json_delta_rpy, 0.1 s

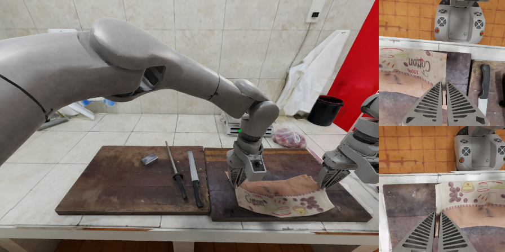R 430 -493 132, 6 0 -100, 6 100 0, 8. L 438 -154 133, 7 1 -100, -8 100 0, 8. Base. Camera 54 28 643, 84 0 -54, 0 -100 0

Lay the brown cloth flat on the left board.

{"right": {"position": {"x": -0.4, "y": 5.2, "z": 2.9}, "grip": 0.00}, "left": {"position": {"x": -0.8, "y": 4.7, "z": 1.6}, "rotation": {"roll": -0.1, "pitch": 0.3, "yaw": 0.3}, "grip": 0.00}}
